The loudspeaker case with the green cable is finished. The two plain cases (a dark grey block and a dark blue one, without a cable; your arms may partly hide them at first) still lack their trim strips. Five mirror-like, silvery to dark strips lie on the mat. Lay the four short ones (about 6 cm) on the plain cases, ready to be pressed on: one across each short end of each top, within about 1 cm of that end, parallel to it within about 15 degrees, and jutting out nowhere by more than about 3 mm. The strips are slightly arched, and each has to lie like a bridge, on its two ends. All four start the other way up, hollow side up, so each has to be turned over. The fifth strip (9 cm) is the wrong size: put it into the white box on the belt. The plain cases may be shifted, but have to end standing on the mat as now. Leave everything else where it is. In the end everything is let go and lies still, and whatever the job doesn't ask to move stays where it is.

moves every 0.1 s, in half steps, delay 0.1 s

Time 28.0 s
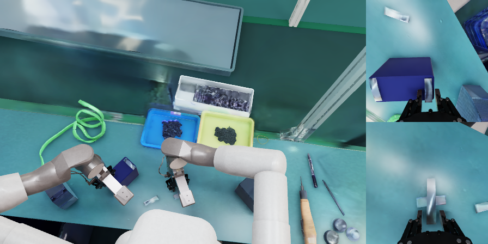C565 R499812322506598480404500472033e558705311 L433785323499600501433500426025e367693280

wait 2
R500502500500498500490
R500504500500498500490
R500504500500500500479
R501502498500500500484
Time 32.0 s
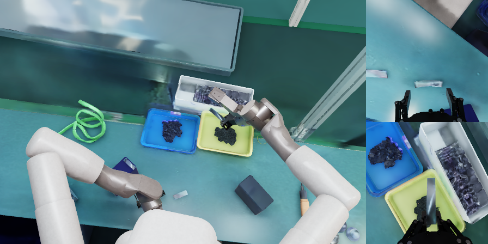C565 R544780384478590536569488572017e599706292 L472806311493599513412500452070e411695321

R544492568499568512490
R544496568500568513490
R545502571500568513490 Le491510498
R545510571499566512490 Le490512497
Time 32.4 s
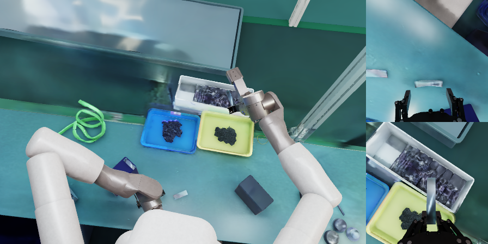C565 R557778400494589545597494523017e590716297 L472806312493599513412500452070e411696321

R538524560498556509490
R529532549498546509490
R515532526498524506490
R504526511500506503490
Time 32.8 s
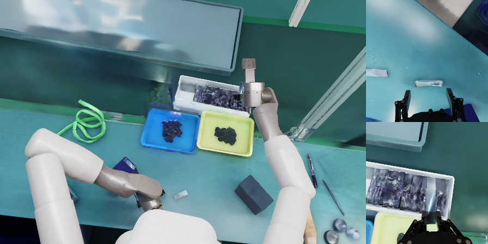C565 R563783409504590544600499494017e580720302 L472806312493599513412500452070e410697321

R501512506e500490503
R500504503e503490502
R506494505
R505494504
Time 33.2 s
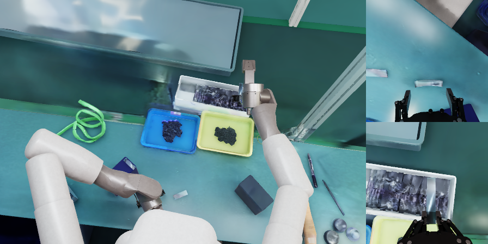C565 R563786410503590544600500493017e578719303 L472806312493599513412500452070e410697321

R500496503
R500496503
hold
hold
hold
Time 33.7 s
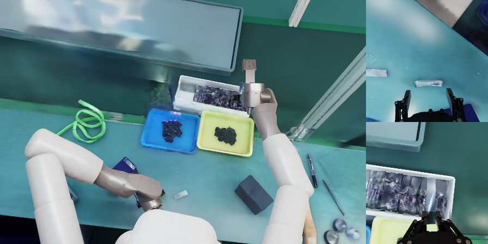C565 R564786410504590544600500492017e578719303 L472806312493599513412500452070e410697321

hold
R499510502 L498508499500502500500
R500522503 L498516499500504500500
R500548503 L496522499499504502500
R500566503 L497524500
R500568500 L497522500
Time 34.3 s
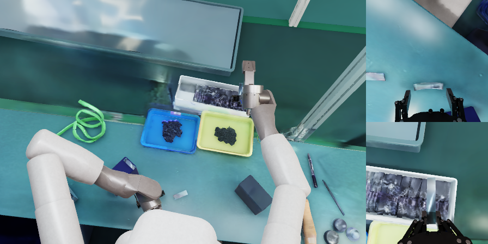C565 R564791412503589545600500493017e576720304 L472809312493599513412500453070e410699321

R501558498 L498518499e492522497
R501540498 L500512497e491520496
R501528496 L500508497
R500514497500502500514
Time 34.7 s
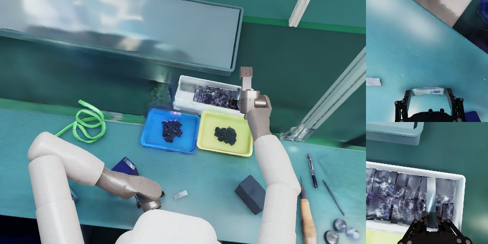C565 R564800412503589545600500492017e570722305 L471812312493599513411499454070e410702321

R500508497
R498502499500500500515
R498502499500500500506
hold
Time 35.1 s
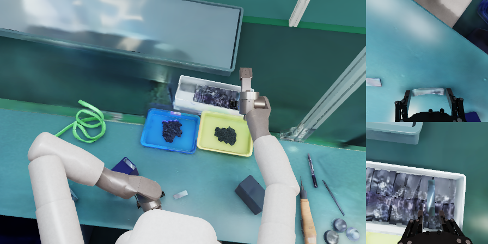C565 R564801412504589545600500492032e570722305 L471812312493599513411500454070e409702321

Le492508497
Le492508497
hold
R501480498 L500500497498502499494
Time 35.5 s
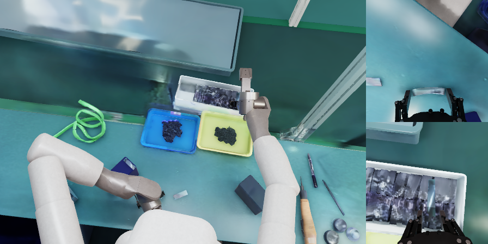C565 R564802412504589545600500492033e570722305 L471812312493599513411500454070e409703320

R500460497 L500500497500502500494
R501436496 L498500499500500500490
R498424493 L498500499500500500492
R498432493 L498500499500500500477
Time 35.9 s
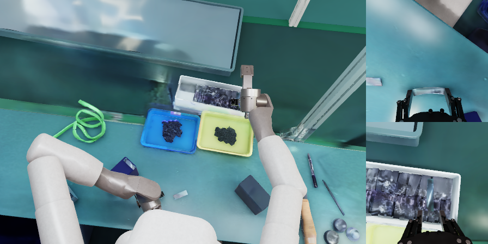C565 R564793410504590544600499491033e575721304 L471812312493599513411500454062e408703320

R496446492 L498502499500500500480
R499472494 L498502499500500500482
R500490500 L498502499500500500482
L498502499500500500482
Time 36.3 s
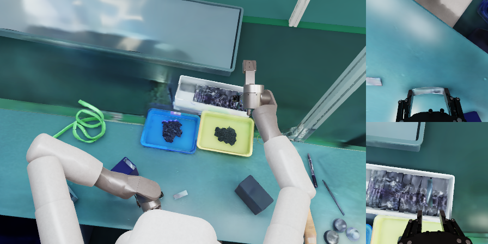C565 R563785409504589545600500492033e580720302 L471812312493599513411500454060e408703320

hold
R500482497 L502486501
R498464493 L503470502500502497490
R485432474511484508500 L523436522500508483490
R473408455521468518500 L537414537503512470490
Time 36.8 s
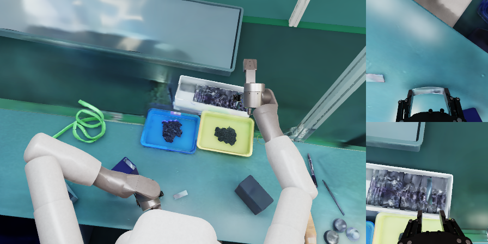C565 R562780407502589546600501494033e584719299 L472808312496599512410502456060e405700319

R471418429529456524509 L550404560506514455490
R463434415535450526509e621486383 L557408564505516446490
R460460406535450526506e601486381 L553416569507514440490
R461476404534450525500 L550426567508514439490e421518429
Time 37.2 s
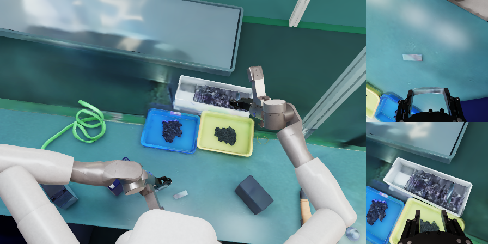C565 R553763395469573561594517528041e605718281 L484791322531594512411533468060e389695309

R459488405532450524500 L542436561507514440490
R460494406532452524500 L541442555505514439490
R455500407531452525500 L538448553507512440490
R453504408530450527500 L536452549507512440490
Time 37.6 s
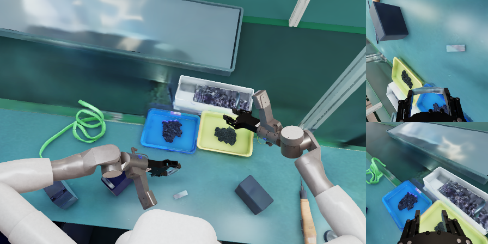C565 R543757377434547559573521565041e615717264 L495776334571570510432571481060e378699299

R448506409530450527500 L538454543510512440490
R445508412531452525500 L538456543510512440490
R431508414531452525500e478552509 L544456535510512443490
R423506418531452525500e469562522 L545456536512512444490e547564537
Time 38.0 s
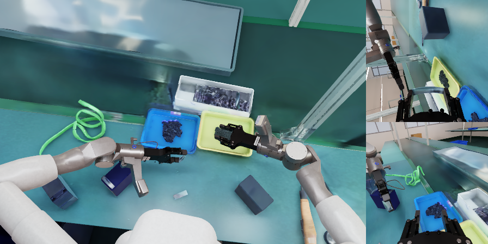C565 R531755358409519537540512591041e615721260 L503764343595531506469595493060e381706301

R425500440523462522500 L548460523509512454490e548562533
R429500462517472517500 L546470519507508463490
R446498482510486510500 L538480509504504481490
R464504495 L529494501
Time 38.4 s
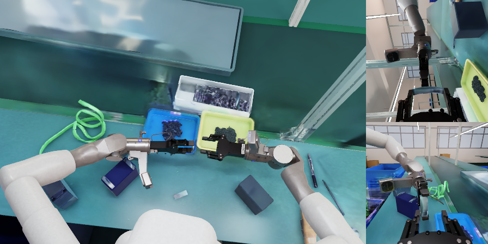C565 R516755347401500515515500599041e610730265 L513756347600501500499600501060e389716307

R484502498 L516494499
R492502497 L508494499
L506494499
L503496500
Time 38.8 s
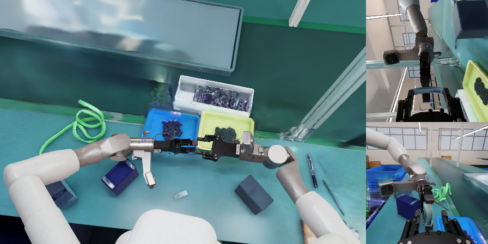C565 R514755347401500515515500599041e608731266 L515756347600501500499600501060e391717308

L503496500
L503496500
L503496500
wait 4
R501502498500500500486
R501504496500500500486
R500504497500500500473
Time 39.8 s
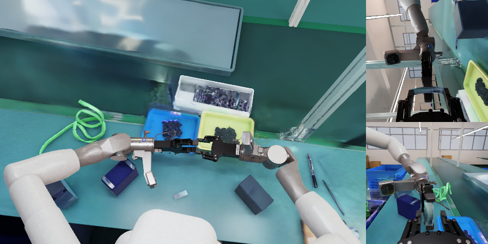C565 R514755347401500514514500599034e608732266 L515755347600501500499600501060e391717308

R500502500500500500481
R500500500500500500488
R503500502500500500495
R503500502500500500495
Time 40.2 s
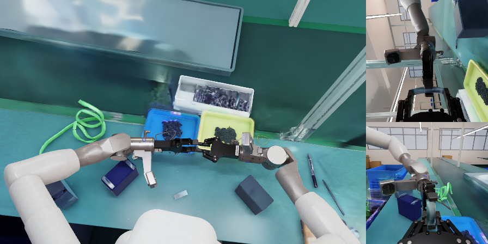C565 R513756346401500514514500599016e608732266 L515755348600500501500600501060e391717308

R503500502500502500495
R503498502500502500505
R503500502
R502500504
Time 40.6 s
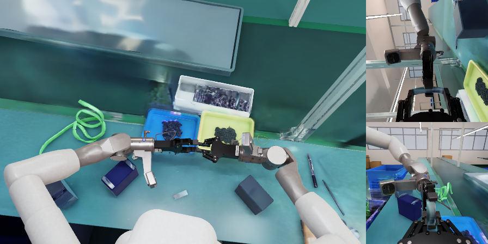C565 R513756346401500514514500599016e608732266 L515755347600501500499600501060e391717308

R502500504
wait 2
L501500498500500500514
L500500497500500500512
L498500499500500500510
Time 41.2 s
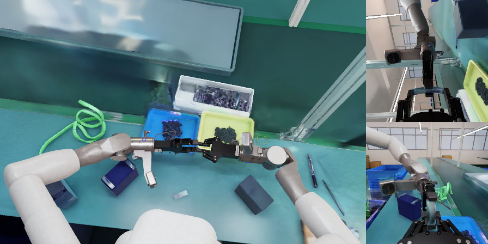C565 R514756347401501515515500599016e608732266 L515755347600500500500600501069e391717308

R497496498 L498502503
R510504497501496496500 L480506503500498503500
R524514498503496492500 L464508501499498504500
R534532501508488469500 L451528482493494530500
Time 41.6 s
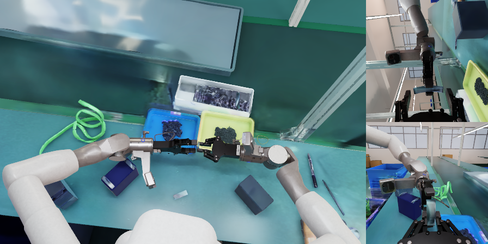C565 R516757346401503513513499599016e609730267 L512756347600502500498600500070e388715306

R533544499515478446500 L447548464489488552500
R535534503519472437500 L460550450489486559500
R536534499520470435500 L476552445488488560500
R536530495520470435500 L488550442488490560500
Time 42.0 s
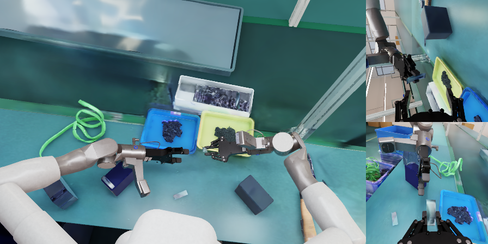C565 R524768345410544498491487599016e609724272 L503769339590544508457590489070e380707300

R538528489520470435500 L493550445488488560500
R543526482520470435500 L499550447486488562500e531490535
R547526477520470435500 L505550446486490562500e556498559
R557522467519472434500e509440512 L511552448488490560500
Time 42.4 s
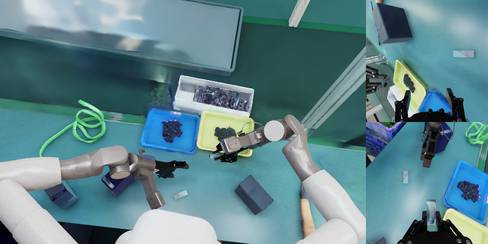C565 R533774343438578492468484593016e610716276 L500781331563577510427563476070e384703304

R565520459519472434500e512436504 L509558447488490560500
R588512445519472434500 L508564452488490560500
R597506433518474439500 L505570459488490560500
R586500434512482457500 L506568472490492550500
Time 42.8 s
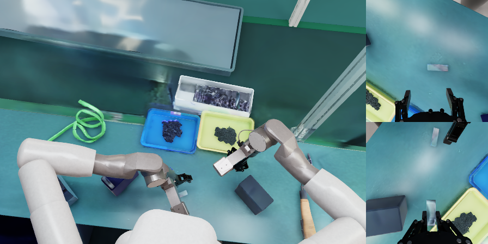C565 R549778334482598496445493583016e612705275 L500794321523597505410523464070e405703319

R574496440508488469500 L504566481491494538500
R549500464505494484500 L500552487495496521500
R525506476 L500536493497498508500e534502505
R510506490e503482492 L498518499e515492504
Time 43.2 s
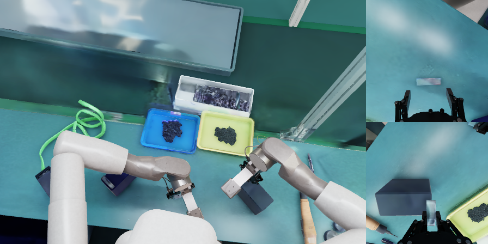C565 R561779324500600501438500579016e617697268 L501806317501600500408501460070e424706324

R504504495e500482500 L498506503
hold
hold
hold
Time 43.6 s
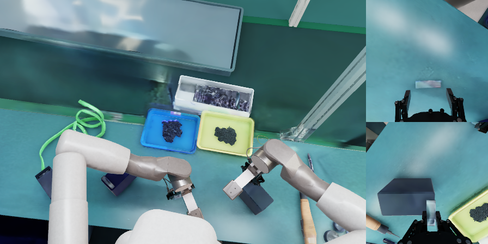C565 R562779324501600501438500579016e617695267 L500806317500600500408500460070e426705324

hold
R500508497 L500506500
R500514497 L500514500502498501500
R501520496 L501522498
R501524496500498500500e496484509 L500526497
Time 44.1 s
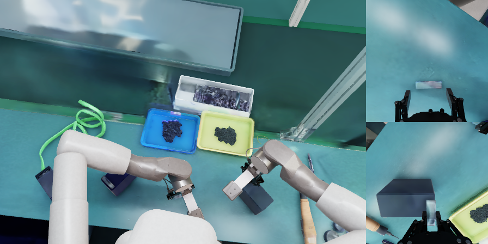C565 R562781323500600501438500578016e617695267 L501808318500600501409500459070e427706325

R501522496e494478511 L500524497
R506512499 L500520497e507500500
R502508501 L500512497e507496500
R502506501 L497506500
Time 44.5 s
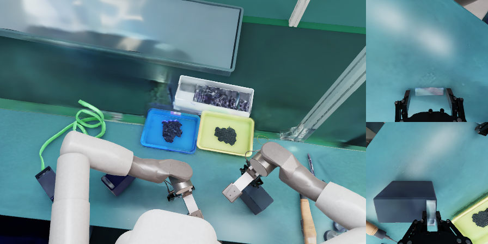C565 R562784323500600501437499578016e616693268 L501812317500600500409500459070e428707324

R500504500
Re495488506
Re496488505
hold
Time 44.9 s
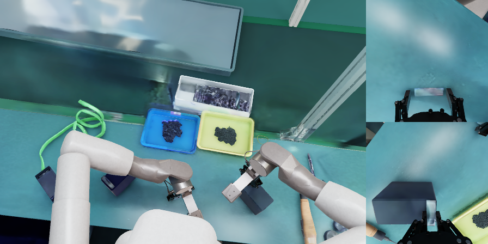C565 R562785323500600501437499578016e616692269 L500812317499600501409500459070e428707325

hold
hold
hold
hold
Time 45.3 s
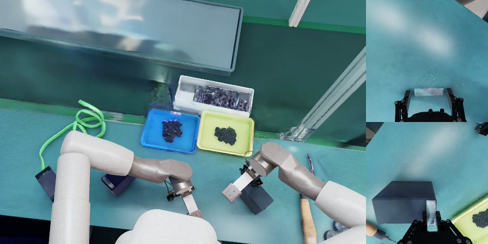C565 R562785323500600501437500578016e616692269 L501812317499600501409500459070e428707325

hold
hold
hold
R501502498 L500502500500500500490
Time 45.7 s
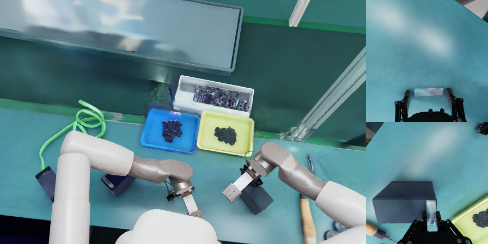C565 R562785323500600501437500578016e616692269 L500812317499600501409500459070e428707325

R501504498 L500502500500500500490
R501504498500500500514 L500502500500500500487
Re495480506 L498502499500500500492
R501502498498500499507e494476508 L498502499500500500481
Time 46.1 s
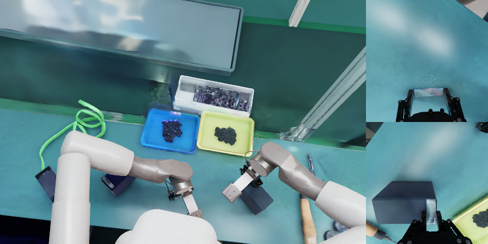C565 R562785323500600501438499578023e616691269 L501812317500600501409500459058e428707325

R503496502 L498502499500500500484
L498502499500500500486
L498502499500500500486
L498502499500500500486
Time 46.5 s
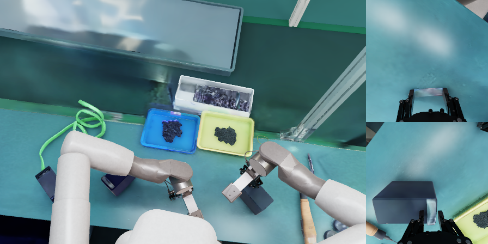C565 R562785323501600500437500578027e615689270 L501812317500600501409500459055e428707325

L498502499
L498502499
L498502499
L498502499
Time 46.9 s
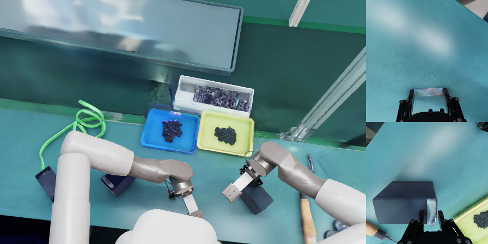C565 R562785323501600500437500578027e615689270 L501812317500600501409500459055e428707325

L498502499
R499484502502498504500 L497484500497498498490
R495468504504498505500 L499466502495498496490
R484448515517490525500 L511432516479488477490
R472438524529482544500 L520408527464480461490
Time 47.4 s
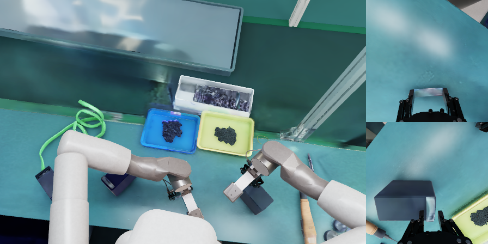C565 R561781324496600503436495576027e616689266 L501808316503600495409501458055e424706324

R470440530535484553516 L520404550460472453490
R469446532536482556516 L522410554458472452490
R469454532536482556511 L522422554456472452490
R469462532534482555500 L521428555456472452490
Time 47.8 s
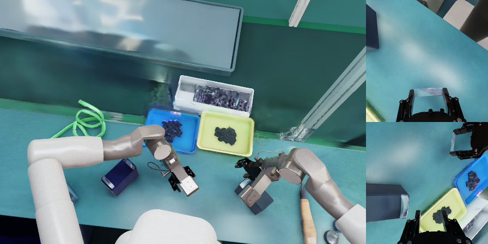C565 R552769330456587523435452559041e622694249 L506790322537587469420513442055e407708319

R466470529531480555500 L523434557455472454490
R467476528531480555500 L523436557455472454490
R464482525530482554500 L526436559455472454490
R458486523530480554500 L527438557453474453490
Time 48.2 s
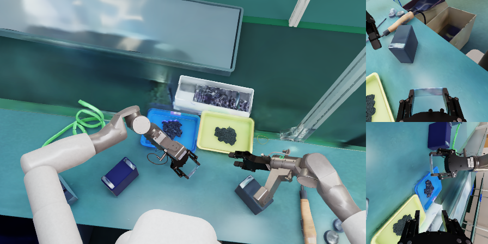C565 R544760337422554533456416533042e622698247 L512774332570555454438515423055e402716315

R449490525531478553500 L536438556455476454490
R442488524531476555500e472546601 L540438554456476455490
R439494519527478547500e467554598 L546444542463480463490
R439502515520482540500e461556586 L549454528470484470490
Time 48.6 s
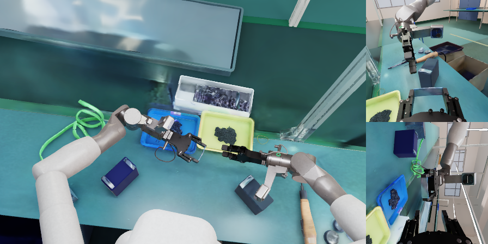C565 R535755343405514529487401507042e619702261 L520760343589513456455506411055e407726314

R454508508510490520500 L540470510485492484490
R468510506 L530488500495496496490
R485502504 L516494499
R494500501 L505496496e502490507
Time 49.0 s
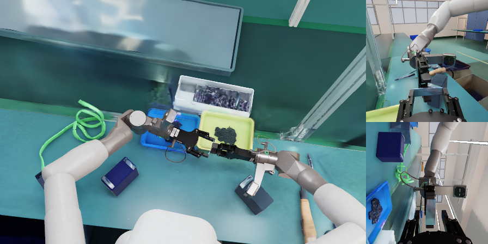C565 R526755345403500523500400499042e614708271 L527755345592500461461500408055e411730314

hold
hold
L499496502
L499496502
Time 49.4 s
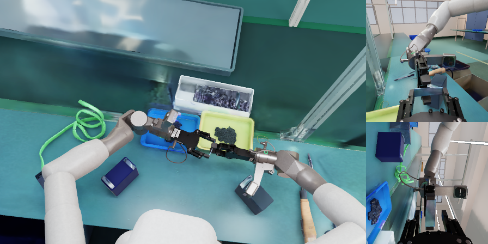C565 R526755345403500523500400499042e614708272 L528755344592500461461500408055e412730314

hold
hold
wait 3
R501502496500500500485
R502502491500500500485
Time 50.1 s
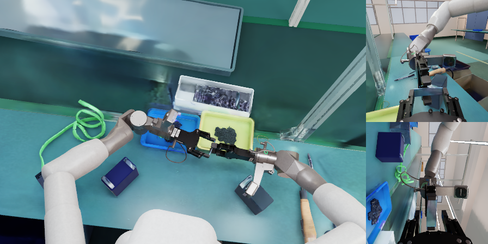C565 R526755345403500523500400500040e614708272 L527755344592500461461500408055e411729314

R500500493499500502475
R501500498499502502483
R501500498500502500489
R501502498500500500495
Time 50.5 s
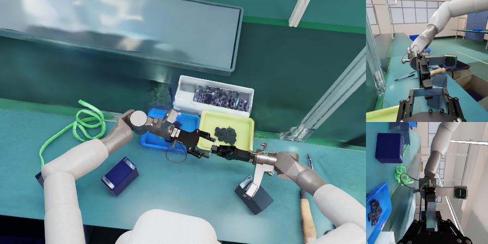C565 R526755344403499523501400500018e614708271 L527755344592500461461500408055e411729314

R501502498498500499495
R500502500498500499495
R501502498500500500505
hold
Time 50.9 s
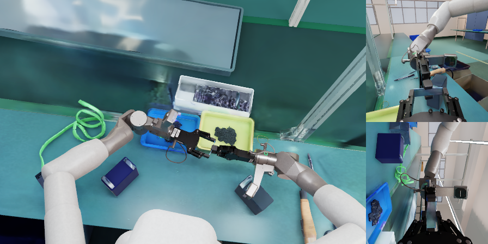C565 R526755344403500523500400500018e614708271 L527755344592500461461500408055e411729314

hold
hold
hold
L500500503500500500516
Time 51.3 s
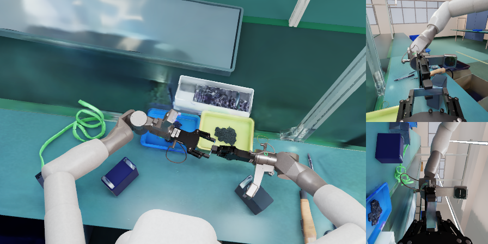C565 R526755344403499523501400500018e614708271 L527755344592500461461500408055e411729314

R500502500 L500500503500500500516
L500498503500500500513
R499496502 L501500496
R513500500498500499500 L488500503
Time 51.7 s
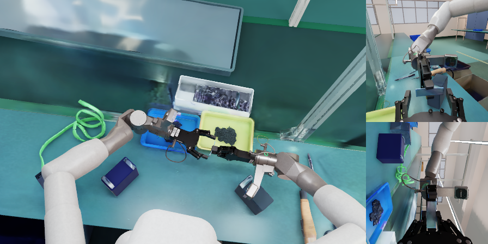C565 R526756344403500523500400500018e615708270 L527755345592500461461501408070e411729314

R528504496498500496500 L473500510
R552518491484502481500 L441496529
R566530484469502465500 L417492538
R570526480465502457500 L419488542
